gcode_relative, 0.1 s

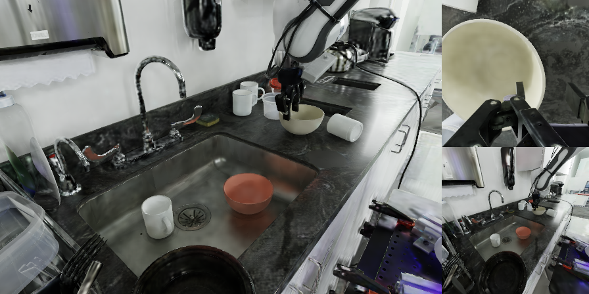R 506 -169 240, -1 -21 -98, 1 98 -21, 47. Camera 152 577 571, 58 -65 -49, -76 -65 -3

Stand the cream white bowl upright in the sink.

G91 G1 X0.1 Y-0.9 Z-4.6 A0.0 B0.0 C0.0 S42.1
